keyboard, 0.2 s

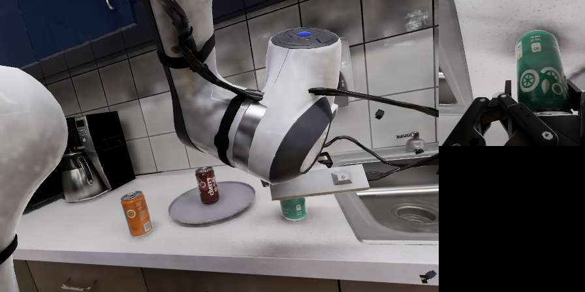R 128 204 467, 7 76 64, -99 1 11, 66. Camera 275, -3 17 99, 98 19 0

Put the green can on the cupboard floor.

> x9
